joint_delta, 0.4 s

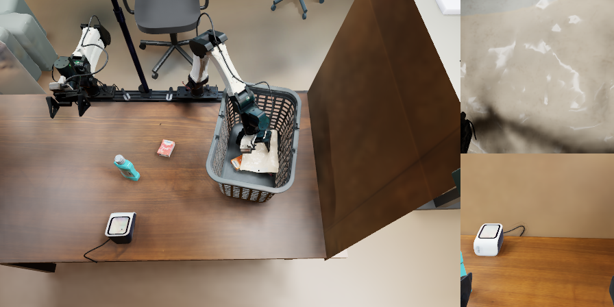R joints -4 0 1 1 -10 1, 246 -242 212, 100 9 1, 9 -100 -2, 104. L joints 41 104 62 -20 3 55, 325 524 74, 40 27 -88, -17 -92 -36, 101. Camera 919 392 1192, -45 1 -89, 0 100 1

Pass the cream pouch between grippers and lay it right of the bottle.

L476444490490457507470
